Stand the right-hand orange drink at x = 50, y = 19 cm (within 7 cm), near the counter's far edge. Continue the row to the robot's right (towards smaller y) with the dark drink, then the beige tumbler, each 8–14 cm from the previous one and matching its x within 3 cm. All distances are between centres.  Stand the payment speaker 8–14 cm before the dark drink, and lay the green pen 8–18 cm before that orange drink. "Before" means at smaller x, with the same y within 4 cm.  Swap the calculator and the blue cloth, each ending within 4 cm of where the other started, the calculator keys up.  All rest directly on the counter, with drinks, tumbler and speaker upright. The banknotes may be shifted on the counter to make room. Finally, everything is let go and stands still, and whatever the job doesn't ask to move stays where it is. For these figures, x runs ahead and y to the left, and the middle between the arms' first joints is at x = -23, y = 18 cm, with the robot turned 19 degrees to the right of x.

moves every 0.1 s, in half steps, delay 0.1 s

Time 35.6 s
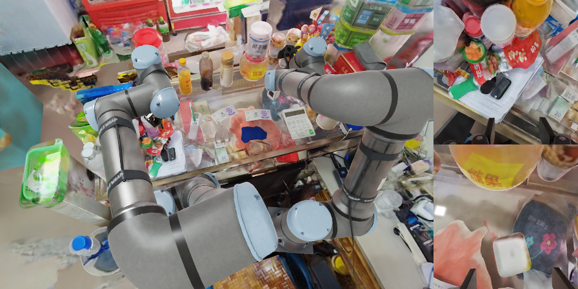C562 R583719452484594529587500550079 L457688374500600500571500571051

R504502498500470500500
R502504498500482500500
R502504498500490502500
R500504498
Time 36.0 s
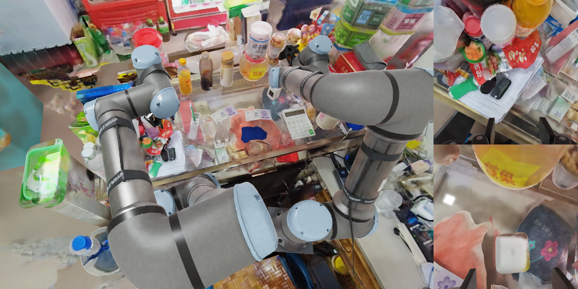C562 R584718452480594527580499560079 L457688374500600500571500571051

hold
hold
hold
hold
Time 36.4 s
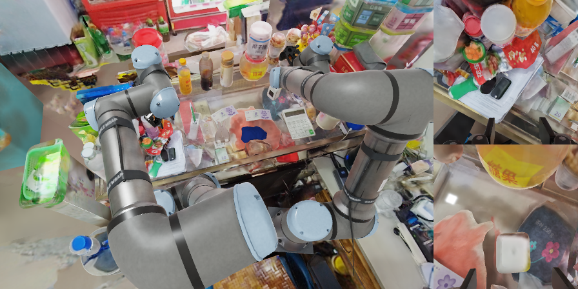C562 R584719452479594527579500561079 L457688374500600500571500571051

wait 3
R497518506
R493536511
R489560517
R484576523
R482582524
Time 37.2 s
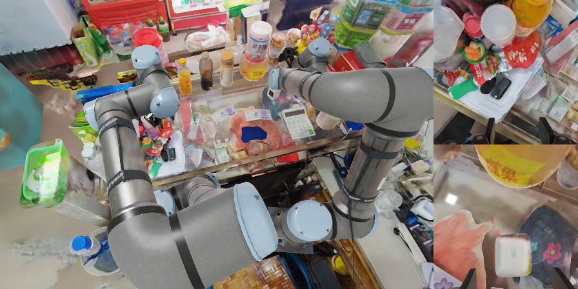C562 R583724453479594527579500561079 L457688374500600500571500571051

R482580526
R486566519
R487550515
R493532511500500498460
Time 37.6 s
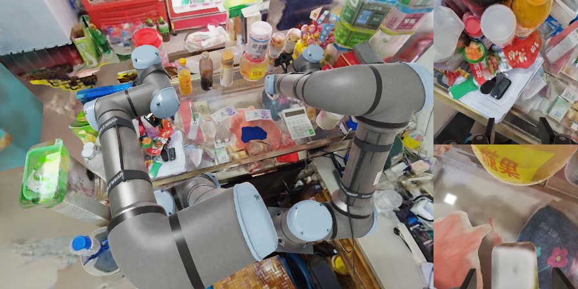C562 R581733456479594527579500561079 L457688374500600500571500571051

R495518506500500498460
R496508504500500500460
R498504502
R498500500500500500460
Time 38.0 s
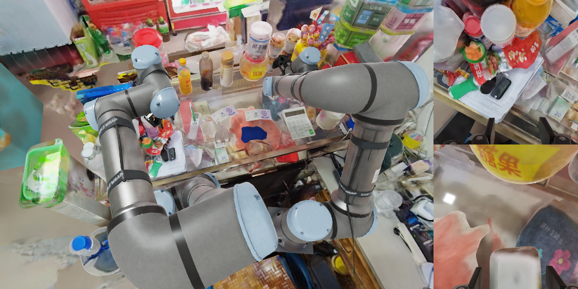C562 R581735456479594527579500561054 L457688374500600500571500571051

R498500500500500500460
R500500500500500500460
R500500500500500500460
R500500500500500500460
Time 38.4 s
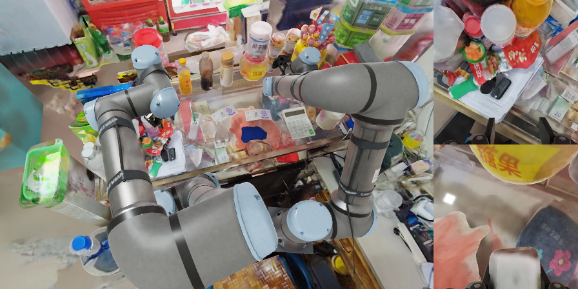C562 R581735456479594527579500561047 L457688374500600500571500571051

hold
R498476500
R496452498
R461432495
R427416492
R376434486
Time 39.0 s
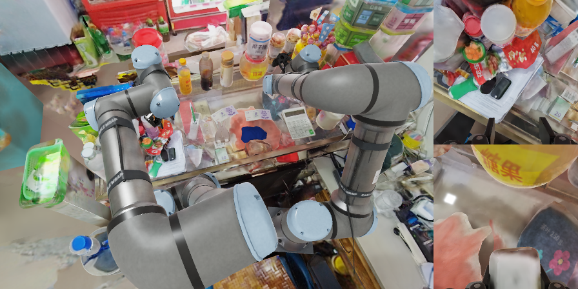C562 R578730456479594527579500561047 L457688374500600500571500571051

R336454479
R307474474
R291486471
R283492472
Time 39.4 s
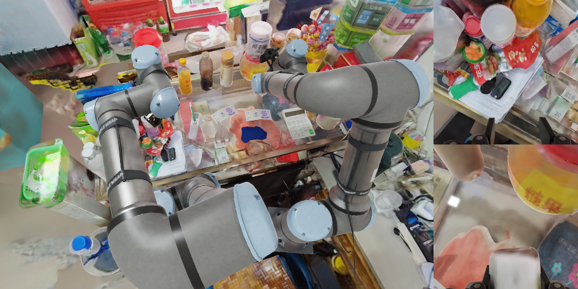C562 R558725454479594527579500561047 L457688374500600500571500571051

R279496472
R277498470
R275498470
R277500472
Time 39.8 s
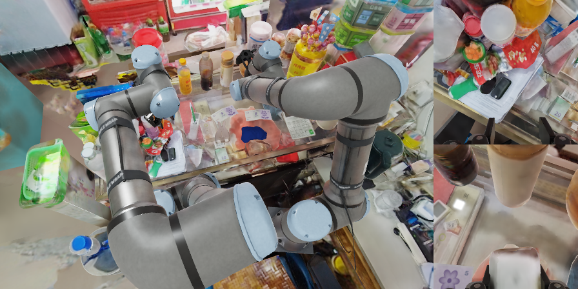C562 R531724451479594527579500561047 L457688374500600500571500571051

R279502472
R311520475
R342536479
R392552485
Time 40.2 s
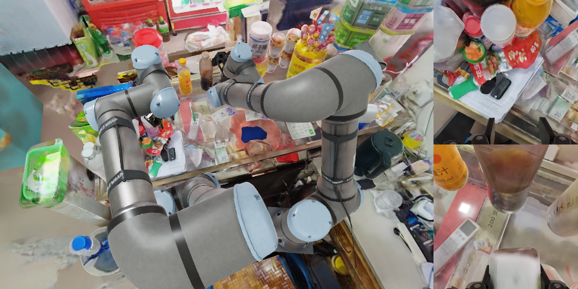C562 R506726447479594527579500561047 L457688374500600500571500571051

R433560491
R466556497
R484548499
R492532501
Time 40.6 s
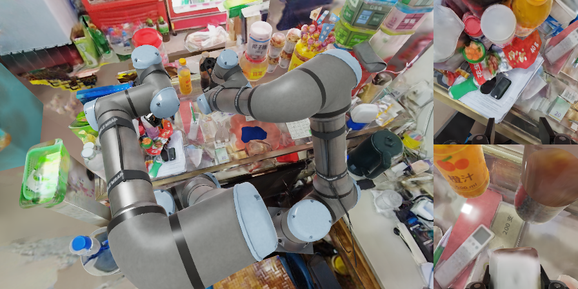C562 R498733447479594527579500561047 L457688374500600500571500571051

R498520500
R500510500
R500506498
hold
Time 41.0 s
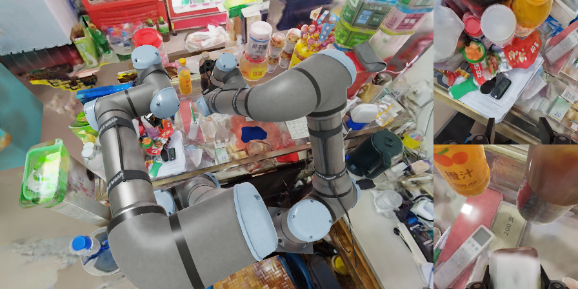C562 R498735447479594527579500561047 L457688374500600500571500571051

hold
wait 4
R500500500500500500524
R500498502500500500524
R500498502500500500524
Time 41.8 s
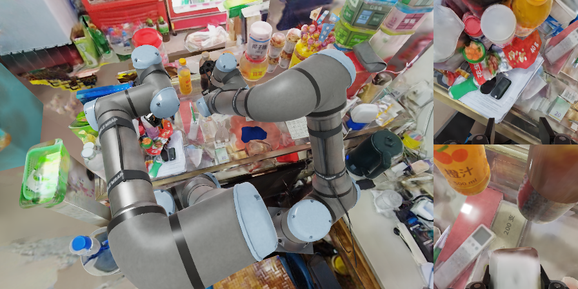C562 R498735446479594527579500561047 L457688374500600500571500571051

R500498502500500500524
R500498502500500500523
R500498502500500500508
hold
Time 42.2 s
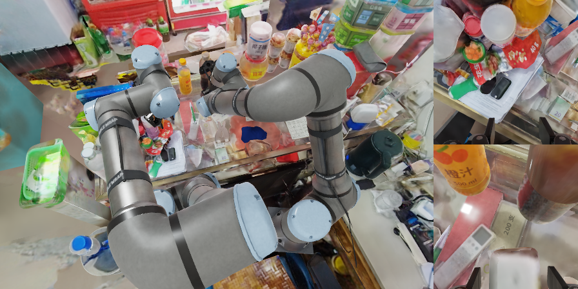C562 R498735446479594527579500561071 L457688374500600500571500571051

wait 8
R505482494
R509462487
R530430471500492498500
R549404460500484496500
R576406450501458490500 L520504504500494500500
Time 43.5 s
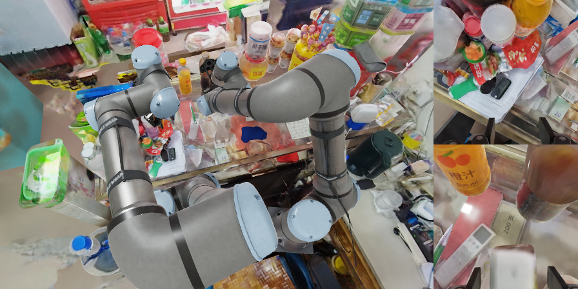C562 R500729445479594527578500562071 L457688374500600500571500571051

R598414444501436486500 L541510511500488500500
R622436448501414482493 L582522521500478500507
R639456453500402480493 L615532529500470500507
R663474461500396478490 L648546538500460500512
